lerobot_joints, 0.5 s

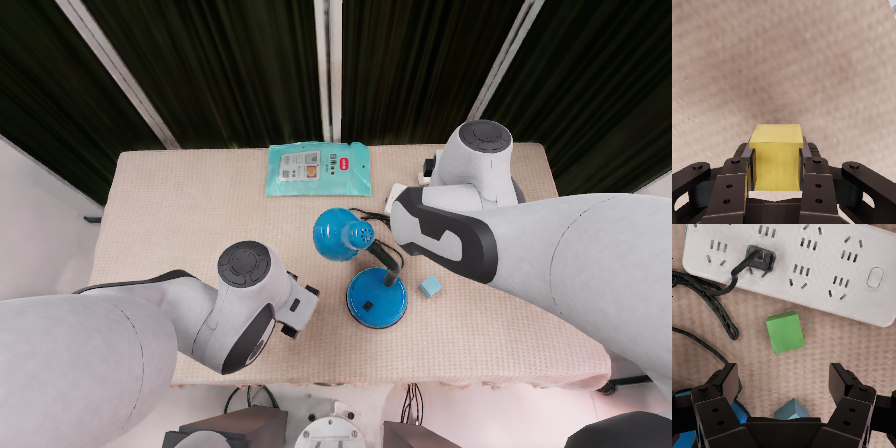R joints 11 12 -2 -134 -1 146 -36, 510 -173 111, -1 -2 -100, 1 -100 2, 66. L joints -9 -2 -11 -168 0 166 47, 315 139 62, 0 1 -100, -93 37 0, 25. Camera 187 -4 840, 40 6 -92, 10 -99 -2
{"right_j1.pos": 11.4, "right_j2.pos": 12.5, "right_j3.pos": -2.5, "right_j4.pos": -133.9, "right_j5.pos": -0.6, "right_j6.pos": 145.9, "right_j7.pos": -36.4, "right_grip.pos": 77, "left_j1.pos": -8.9, "left_j2.pos": -2.0, "left_j3.pos": -10.7, "left_j4.pos": -167.5, "left_j5.pos": 0.2, "left_j6.pos": 165.6, "left_j7.pos": 47.0, "left_grip.pos": 30}

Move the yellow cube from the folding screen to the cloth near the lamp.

{"right_j1.pos": 10.5, "right_j2.pos": 14.4, "right_j3.pos": -2.0, "right_j4.pos": -132.7, "right_j5.pos": 0.3, "right_j6.pos": 147.1, "right_j7.pos": -39.5, "right_grip.pos": 78, "left_j1.pos": -8.8, "left_j2.pos": -1.4, "left_j3.pos": -11.0, "left_j4.pos": -167.1, "left_j5.pos": -1.3, "left_j6.pos": 165.5, "left_j7.pos": 47.8, "left_grip.pos": 0}
